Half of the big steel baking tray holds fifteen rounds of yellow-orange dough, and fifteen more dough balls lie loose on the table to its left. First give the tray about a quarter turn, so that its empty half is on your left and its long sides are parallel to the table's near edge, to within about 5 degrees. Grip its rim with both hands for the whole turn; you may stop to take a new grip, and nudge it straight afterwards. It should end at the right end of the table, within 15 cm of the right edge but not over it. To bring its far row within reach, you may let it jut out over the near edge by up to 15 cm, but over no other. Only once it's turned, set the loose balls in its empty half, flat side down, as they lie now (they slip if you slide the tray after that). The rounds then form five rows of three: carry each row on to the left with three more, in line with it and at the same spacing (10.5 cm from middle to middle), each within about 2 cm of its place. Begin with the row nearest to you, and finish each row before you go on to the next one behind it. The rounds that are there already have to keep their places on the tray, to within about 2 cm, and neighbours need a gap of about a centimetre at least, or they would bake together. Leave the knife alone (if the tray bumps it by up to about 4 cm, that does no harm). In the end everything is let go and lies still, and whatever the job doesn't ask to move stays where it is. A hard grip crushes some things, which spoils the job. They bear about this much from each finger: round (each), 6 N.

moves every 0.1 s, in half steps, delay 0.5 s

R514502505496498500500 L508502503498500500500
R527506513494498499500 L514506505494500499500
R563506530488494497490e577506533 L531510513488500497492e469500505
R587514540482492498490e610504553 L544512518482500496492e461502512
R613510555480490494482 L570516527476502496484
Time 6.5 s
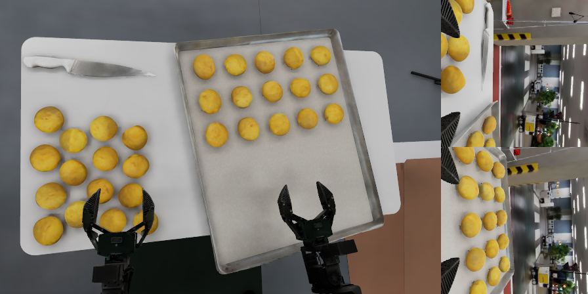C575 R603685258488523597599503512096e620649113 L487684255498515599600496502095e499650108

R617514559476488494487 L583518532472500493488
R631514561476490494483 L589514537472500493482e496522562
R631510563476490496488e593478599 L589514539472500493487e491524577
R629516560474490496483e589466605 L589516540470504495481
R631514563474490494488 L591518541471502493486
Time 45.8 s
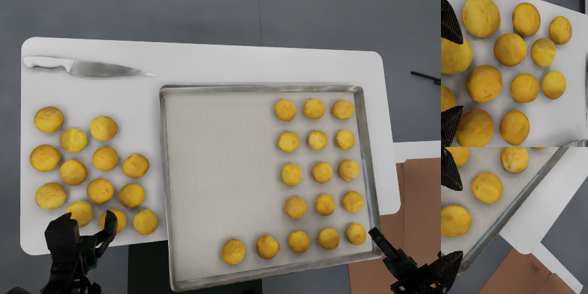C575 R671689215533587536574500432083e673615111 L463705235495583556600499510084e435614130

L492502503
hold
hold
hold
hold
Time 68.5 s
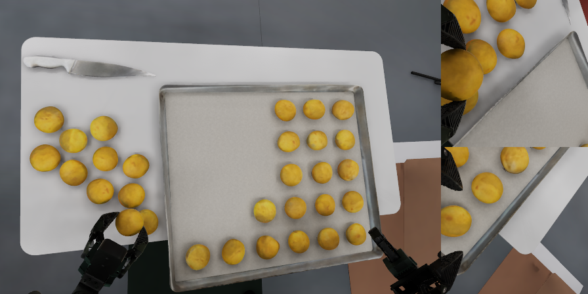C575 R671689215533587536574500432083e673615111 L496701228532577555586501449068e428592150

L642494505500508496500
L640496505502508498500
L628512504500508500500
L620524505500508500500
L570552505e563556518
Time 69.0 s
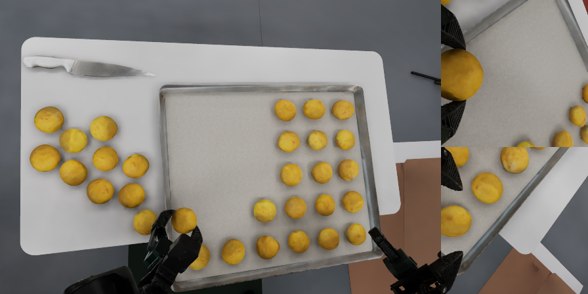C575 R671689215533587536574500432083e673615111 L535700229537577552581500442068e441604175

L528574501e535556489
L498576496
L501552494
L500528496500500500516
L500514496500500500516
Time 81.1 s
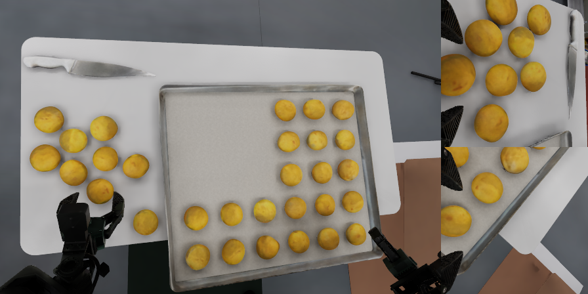C575 R671689215533587536574500432083e673615111 L470705247498577564600500504084e430601152

L500546502
L500558496
L501552492
L501538494
L500522498500498500483
L502514496500500500483
L500508496500500500486
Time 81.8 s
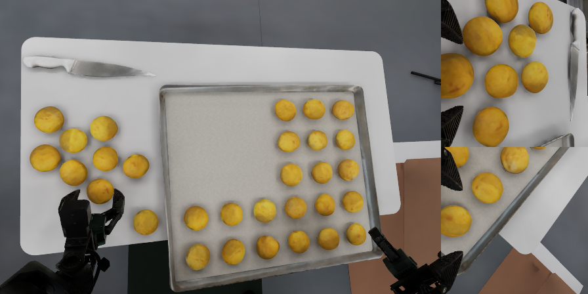C575 R671689215533587536574500432083e673615111 L469710249498576565600500504084e431604153

L500506498500500500494
L500504496
L500504496
L500504496
L500504496
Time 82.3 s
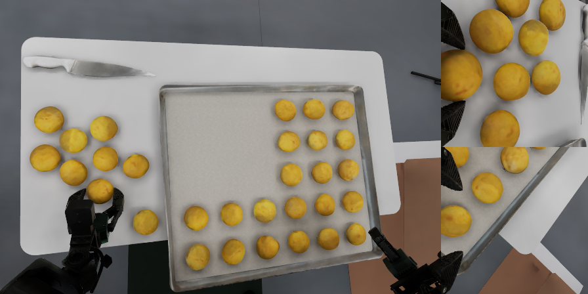C575 R671689215533587536574500432083e673615111 L469716248497576564600500505071e433608154

L500504496
L500504496
L500504496
L500504496
L500502498
L500490498
L500478498
L500446504
L499418512
L500416518
L502428516
L503456514
L500476516
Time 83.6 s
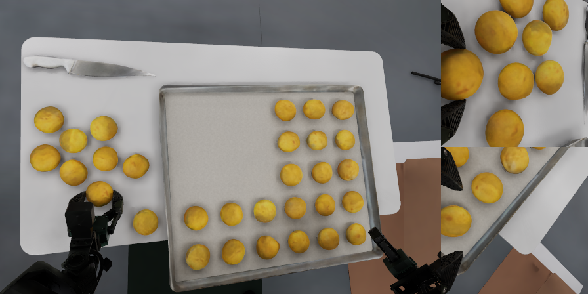C575 R671689215533587536574500432083e673615111 L470715246497578563600500504069e432606154

L499488510
L499488510
L499488510
L499488510
L499490510
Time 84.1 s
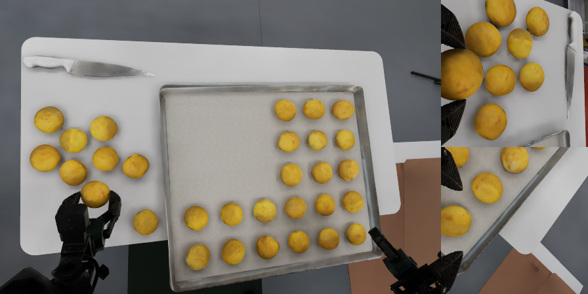C575 R671689215533587536574500432083e673615111 L470703246497577563600500504069e429599151

L499494506
L500496504
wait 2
L518500502500502500500
L536500503500506500500
L582500508500514500500
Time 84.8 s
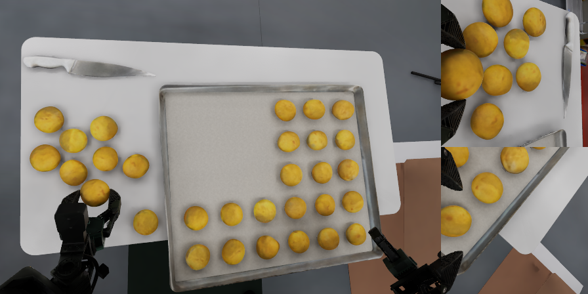C575 R671689215533587536574500432083e673615111 L470701247497577564600500505069e429599151

L612498511500518500500
L641496515500522498500
L645496516500524498500
L651494516500524498500
L647496516500522498500
L647498516500524498500e561566552
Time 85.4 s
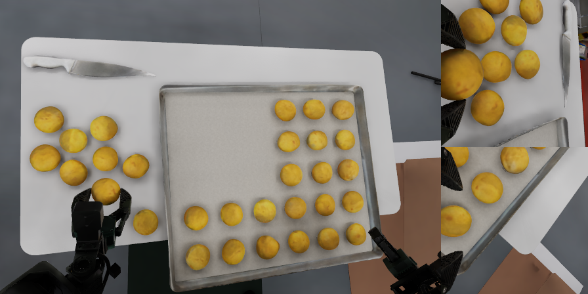C575 R671689215533587536574500432083e673615111 L479701248500577564600501499069e431602154

L643500516500524500500e568566551
L643498516500522498500
L643498514500522500500
L643496516500522500500
L645498514500524500500
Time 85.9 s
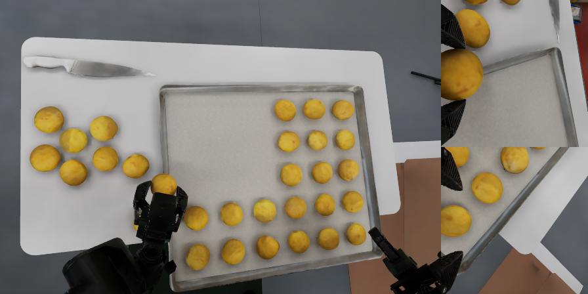C575 R671689215533587536574500432083e673615111 L516700252514577563598500479069e442616168

L641500515500522500500
L641500515500522500500e608524546
L635508515500522500500e609520538
L629518512498520500500
L578552507500512502500
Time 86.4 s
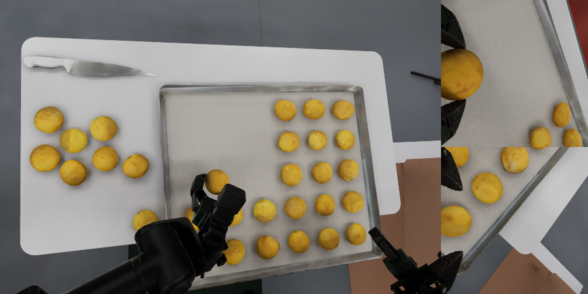C575 R671689215533587536574500432083e673615111 L553700255526577559591500459069e462628183

L532578503
L501580494
L501560490
L503530494498502500515
L501516494498502500515
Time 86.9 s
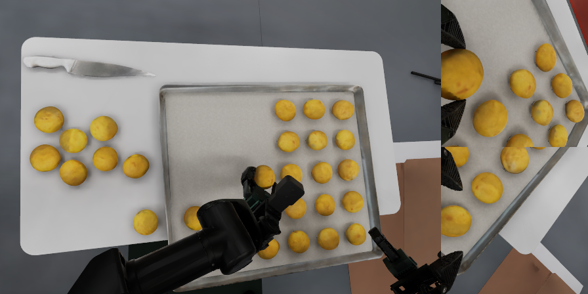C575 R671689215533587536574500432083e673615111 L586702259537576553582500443069e486632193

L502506496498502500512
L502506496500500500505
L502504496
L503504494
L503504494
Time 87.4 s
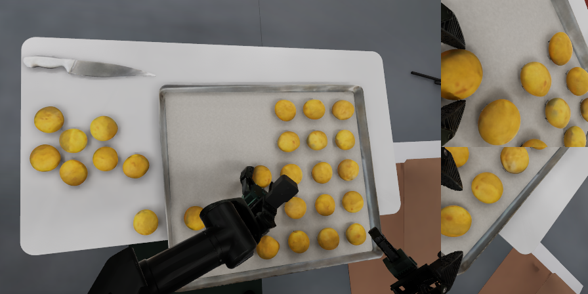C575 R671689215533587536574500432083e673615111 L588715259537577552581500442075e492635192

L503504494
L502502496
hold
hold
hold
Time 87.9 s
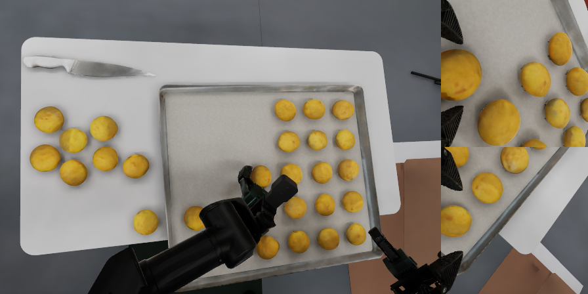C575 R671689215533587536574500432083e673615111 L588715259537576553582500442084e492635192

L500482498
L500462500
L475430512
L446414521500498500500
L404442537500496502500
L381476543500496500500
L362500541498494502500
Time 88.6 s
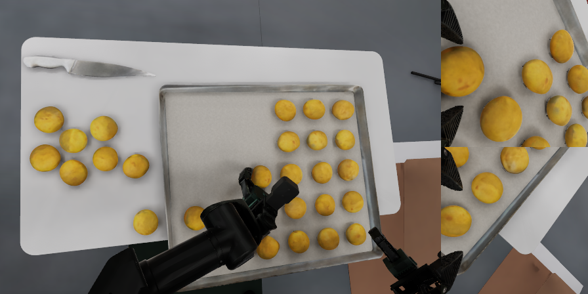C575 R671689215533587536574500432083e673615111 L589713258537577552581500442084e489634192

L364500539498494502500e422482473
L368498540500494502500e431482469
L364500537498492502500
L364502535498494502500
L362498541498494504500
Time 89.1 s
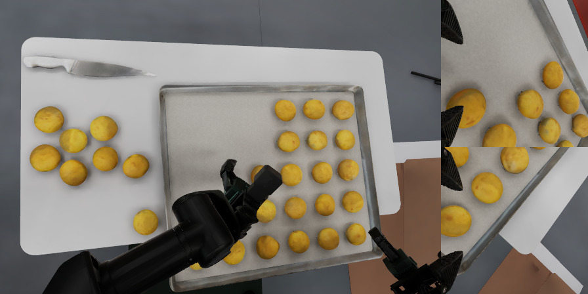C575 R671689215533587536574500432083e673615111 L568703264536578551582499443084e475628193

L360500541498492504500
L361498543500494502500
L360500541500494502500e468480479
L360500539498492504500e476484482
L362502537496492502500
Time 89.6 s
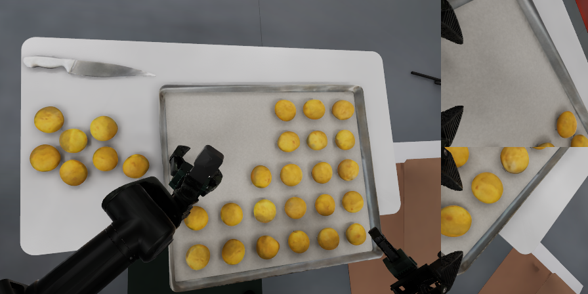C575 R671689215533587536574500432083e673615111 L535704272533580550585499447084e458622186

L360502539498492502500
L360500539500492504500
L368500536498492504500
L401500527498494502500
L432498522
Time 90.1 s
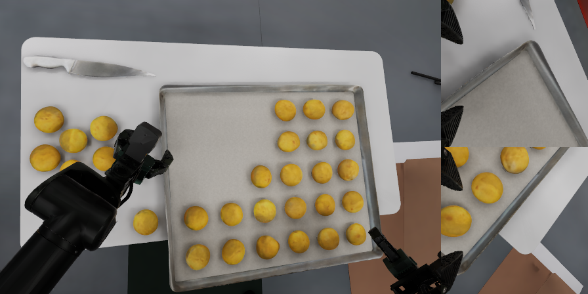C575 R671689215533587536574500432083e673615111 L498705282530582549587498450084e449615182

L473498510
L489498505
L500498502
L500498502
L500496502
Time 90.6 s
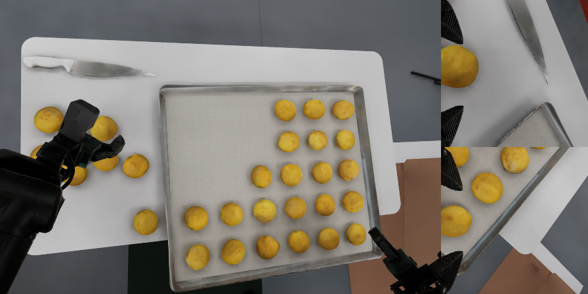C575 R671689215533587536574500432083e673615111 L471705289526583549589499454084e448612183

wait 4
L502512504
L503526506
L504546502
L500558496
L497552494
L497538494
L498522498500498502485
